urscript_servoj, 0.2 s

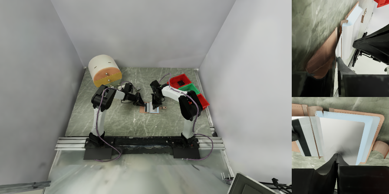R joints 32 110 73 -45 -6 33, 277 -89 33, 8 19 -98, -3 -98 -19, 0. L joints -25 127 65 7 57 -41, 309 -11 17, -5 -90 -43, -1 -43 90, 1. Camera -188 9 956, 52 -3 -85, -1 -100 3
servoj([0.5550, 1.9174, 1.2737, -0.7773, -0.1125, 0.5781]) # right
rq_move(255) # right
servoj([-0.4415, 2.2125, 1.1381, 0.1138, 0.9882, -0.7206]) # left
rq_move(252) # left

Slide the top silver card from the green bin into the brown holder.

servoj([0.5576, 1.9304, 1.2567, -0.7640, -0.0924, 0.5845]) # right
servoj([-0.4104, 2.1722, 1.0799, 0.1260, 0.9798, -0.7331]) # left
rq_move(255) # left
